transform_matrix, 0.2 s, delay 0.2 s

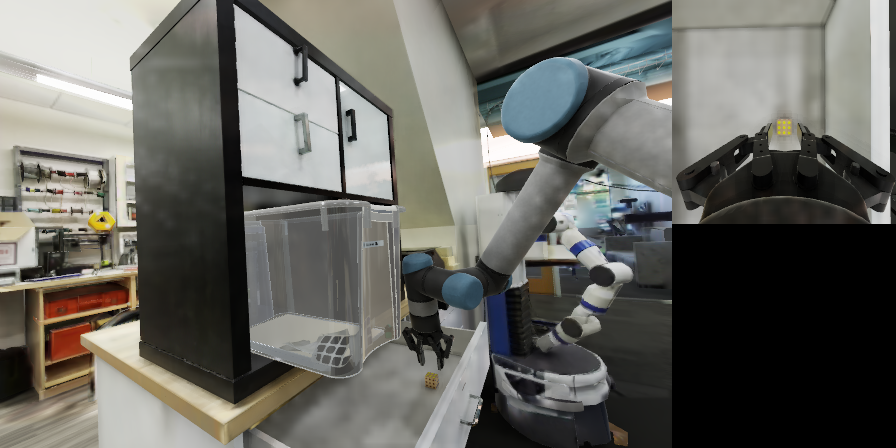R 628 -246 -84, 1 -24 -97, -100 4 -2, 40. Camera 398 527 281, 55 -83 4, -83 -55 -6
matrix: -0.045 -0.999 0.013 0.628 -0.969 0.040 -0.244 -0.246 0.244 -0.023 -0.970 -0.084; gripper: 0.040

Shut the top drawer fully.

matrix: -0.057 -0.996 0.072 0.622 -0.981 0.043 -0.191 -0.247 0.187 -0.082 -0.979 -0.043
